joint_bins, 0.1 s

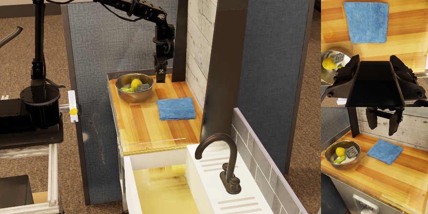R joints 2 8 14 1 68 8, 317 5 132, 1 1 -100, -12 -99 -1, 49. Camera 108 -1022 673, 17 83 -53, 98 -20 0

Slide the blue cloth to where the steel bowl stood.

128 129 128 128 127 128 255
